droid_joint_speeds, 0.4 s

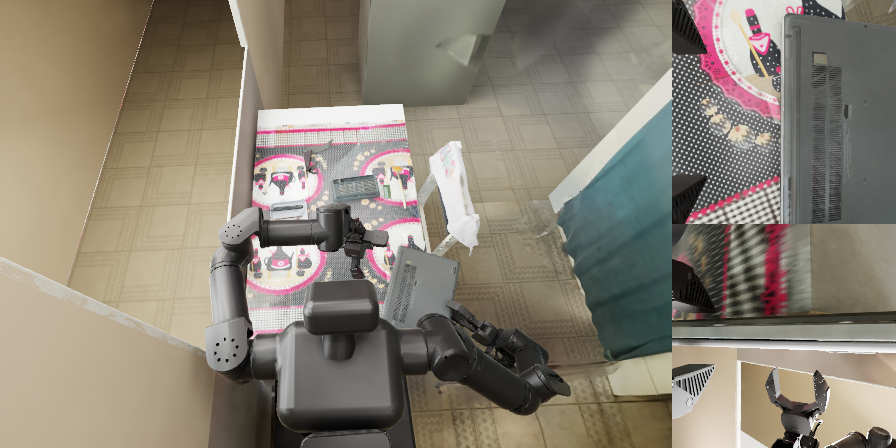R joints 39 -49 -10 -66 99 -44 -81, 203 -394 17, 68 73 1, -1 0 100, 50. L joints -87 14 -95 -102 40 60 -46, 349 -112 85, -10 -28 -96, -94 34 0, 104. Camera -117 1 1301, 46 -1 -89, -4 -100 -1

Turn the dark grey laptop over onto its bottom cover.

[-0.02, -0.02, 0.05, -0.06, -0.09, 0.02, 0.11, 0.58, -0.19, 0.21, -0.04, -0.17, 0.01, 0.04, -0.13, 0.04]
